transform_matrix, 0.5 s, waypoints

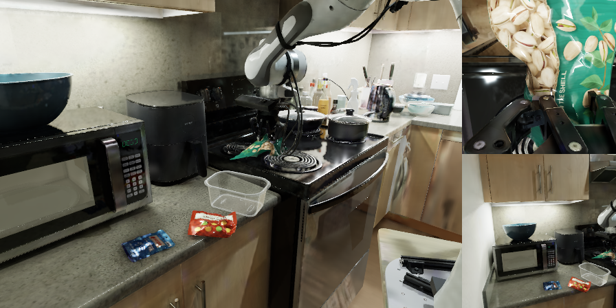R 510 -423 153, 2 0 -100, 93 -36 2, 35. Camera 254 519 475, 36 -87 -34, -93 -38 0
matrix: 0.364 0.931 0.020 0.510 0.931 -0.364 -0.005 -0.423 0.003 0.020 -1.000 0.153; gripper: 0.035

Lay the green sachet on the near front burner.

matrix: 0.364 0.931 0.000 0.454 0.931 -0.364 0.003 -0.554 0.003 -0.001 -1.000 0.145; gripper: 0.000
